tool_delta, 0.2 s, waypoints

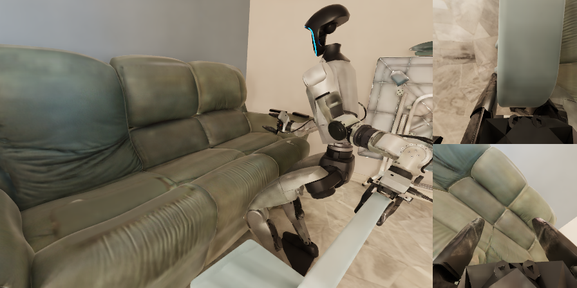R 275 213 1084, -82 -14 55, 49 -67 56, 77. L 381 318 430, -51 84 -18, -65 -23 73, 34. Camera 902, 0 31 95, 100 -1 0

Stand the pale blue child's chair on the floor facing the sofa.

R501500501501501499501 L496496497503500497493
